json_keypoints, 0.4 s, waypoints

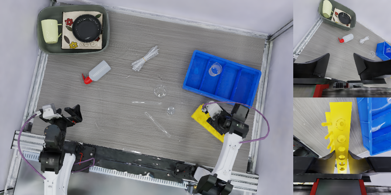R 261 -358 136, 20 23 -95, 86 -51 6, 39. L 194 323 237, 88 17 -43, 34 -88 33, 86. Camera 147 -22 1526, 12 1 -99, 18 -98 1
{"right": {"points": [236.7, -385.8, 249.7, 235.8, -342.8, 133.9, 286.1, -372.4, 137.3]}, "left": {"points": [88.1, 302.6, 288.6, 212.0, 276.6, 254.1, 176.4, 370.3, 219.0]}}

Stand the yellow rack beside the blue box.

{"right": {"points": [238.6, -389.7, 211.1, 251.8, -349.5, 98.4, 269.0, -359.7, 98.6]}, "left": {"points": [88.4, 301.8, 288.9, 212.6, 277.2, 254.6, 176.1, 370.7, 219.7]}}
